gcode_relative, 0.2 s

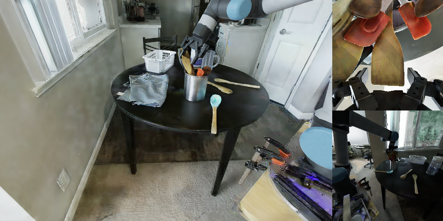R 632 99 251, 13 50 -86, -99 3 -14, 70. Camera 93 678 486, 63 -53 -57, -63 -77 2

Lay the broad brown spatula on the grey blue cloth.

G91 G1 X0.0 Y0.0 Z0.0 A0.0 B0.0 C0.0 S69.9
